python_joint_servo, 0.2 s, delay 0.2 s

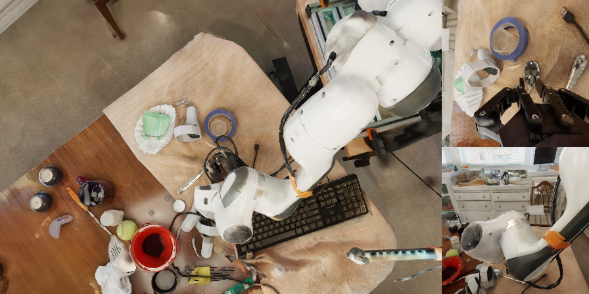R joints 39 40 -8 -99 -27 117 20, 548 223 61, 2 -55 -83, -49 72 -49, 28. Camera 555 292 1152, -3 -11 -99, -97 26 0
arm.servo_j([0.683, 0.695, -0.135, -1.723, -0.476, 2.036, 0.350])
arm.gripper.move(0.028)

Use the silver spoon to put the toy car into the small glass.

arm.servo_j([0.454, 0.826, -0.022, -1.432, -0.180, 1.909, 0.069])
